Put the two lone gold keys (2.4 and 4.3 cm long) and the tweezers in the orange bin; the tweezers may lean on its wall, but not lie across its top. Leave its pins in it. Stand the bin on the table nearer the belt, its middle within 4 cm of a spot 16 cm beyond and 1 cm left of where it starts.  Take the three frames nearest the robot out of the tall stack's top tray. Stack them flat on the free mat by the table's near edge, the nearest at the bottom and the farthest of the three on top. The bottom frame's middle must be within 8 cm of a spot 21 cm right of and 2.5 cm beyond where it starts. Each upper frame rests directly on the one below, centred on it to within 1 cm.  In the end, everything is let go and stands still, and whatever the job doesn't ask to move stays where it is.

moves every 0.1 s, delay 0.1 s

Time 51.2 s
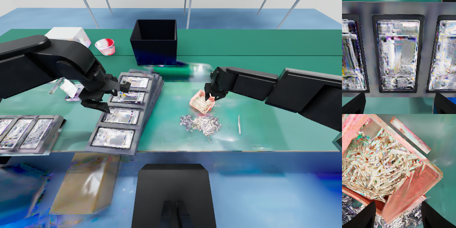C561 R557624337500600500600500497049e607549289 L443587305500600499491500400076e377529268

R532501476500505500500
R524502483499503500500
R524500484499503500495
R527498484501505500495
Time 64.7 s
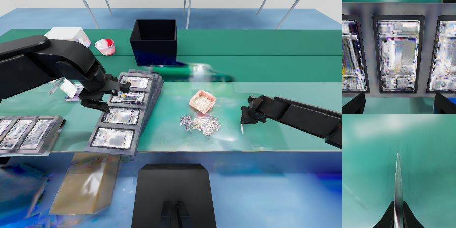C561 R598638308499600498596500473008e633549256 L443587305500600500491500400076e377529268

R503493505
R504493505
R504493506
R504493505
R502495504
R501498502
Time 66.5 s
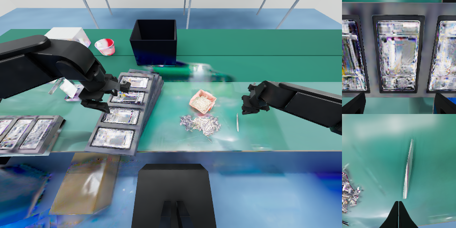C561 R592623315500600500598500480000e633544260 L443587305500600500491500400076e377529268

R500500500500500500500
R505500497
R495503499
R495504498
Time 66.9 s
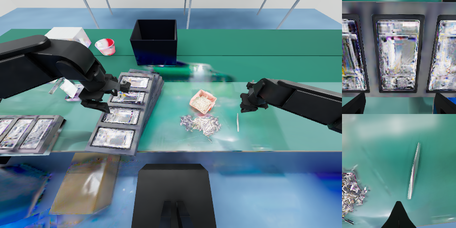C561 R592622316500600500598500481000e632544261 L443587305500600500491500400076e377529268

R495504499
R499513496499501501514
R503521494499502501511
R508528491498504501519
R509534485496505501513
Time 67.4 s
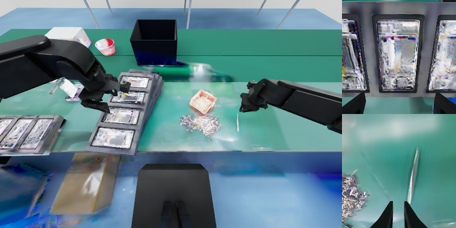C561 R593624317500600503598501479014e632545261 L443587305500600500491500400076e377529268

R506525488496503500508
R503520492498503500513
R501520494499502501512
R501523489497502502507
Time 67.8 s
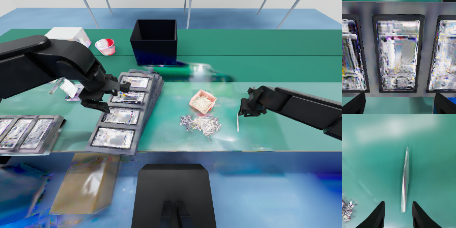C561 R596631316500600502597500475032e632547259 L443587305500600500491500400076e377529268

R501517491497502501500
R499514494
R497514495
R496516493
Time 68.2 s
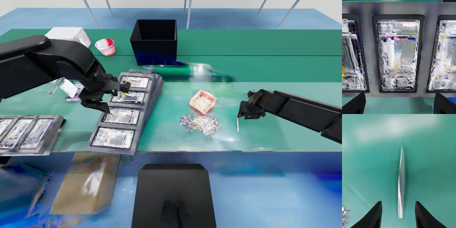C561 R598635315500600501596501473036e632549259 L443587305500600500491500400076e377529268

R497516493
R497515494
R496516494
R495514493
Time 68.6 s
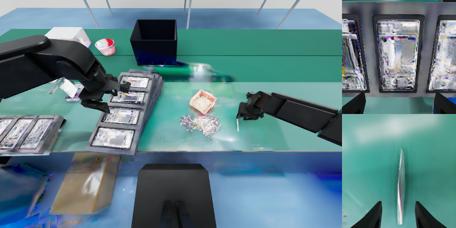C561 R598638315500600501596501473036e631551259 L443587305500600500491500400076e377529268

R496511493
R496508494
R496508494
R496508494
R496508494
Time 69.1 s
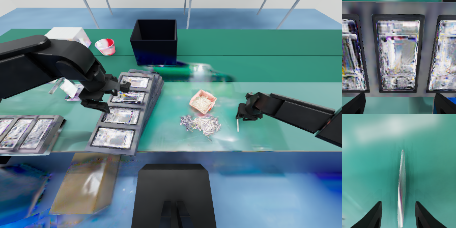C561 R598639314500600501596501473036e631551259 L443587305500600500491500400076e377529268

R497506495
R498503498
hold
hold
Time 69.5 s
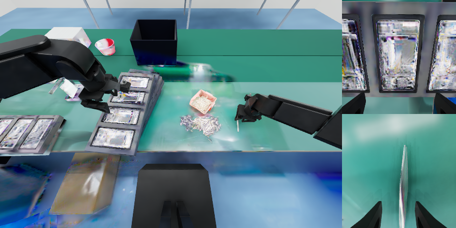C561 R597641313499600499596501473036e631552259 L443587305500600500491500400076e377529268

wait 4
R501504499
R502508498
R502507497
R501505498
R501505500
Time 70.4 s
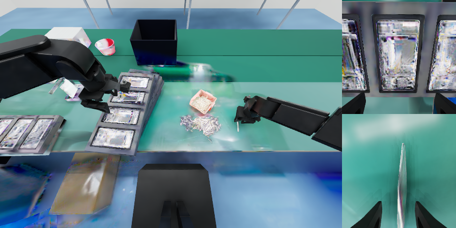C561 R597643312499600499596501473036e630554259 L443587305500600500491500400076e377529268

R500504499
R500505499
R500504501
R500505501
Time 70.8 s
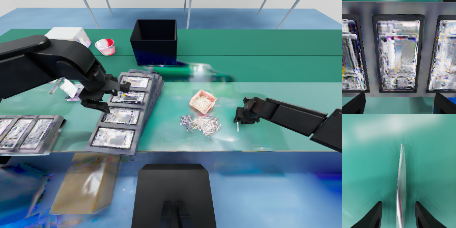C561 R598645312499600499596501473036e630554259 L443587305500600500491500400076e377529268

R500505500
R501505500
R501505500
R501505500
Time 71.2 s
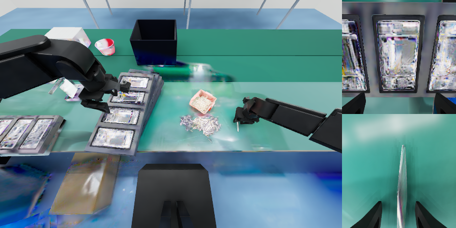C561 R597645312498600499596502473036e630555259 L443587305500600500491500400076e377529268

R501505499
R502505499
R502505499
R502505500
R502505499
R502504500
R502503499
R502503499500500499495
R502503500500500499495
R501503500500499499493
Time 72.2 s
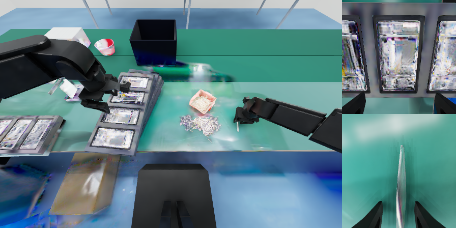C561 R597645312498600499596501473033e630555259 L443587305500600500491500400076e377529268

R500503500500499499493
R499503500500499499493
R498503500500499500493
R497503500500498500493
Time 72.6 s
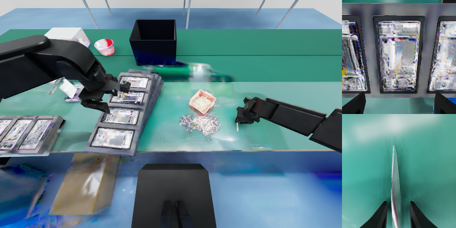C561 R598645312499600499596500472023e630555259 L443587305500600500491500400076e377529268

R496503500501498500493
R495503500501498500493
R494503500500498501493
R493503500500497501495
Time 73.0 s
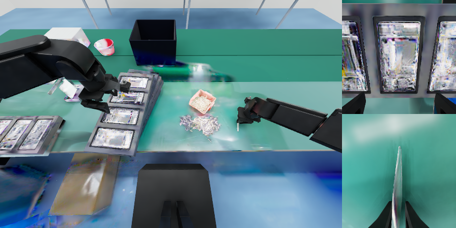C561 R599645312500600499596500471013e630554259 L443587305500600500491500400076e377529268

R493503500500497501495
R491503500501497501495
R491503500501497501495
R491503500500497501495
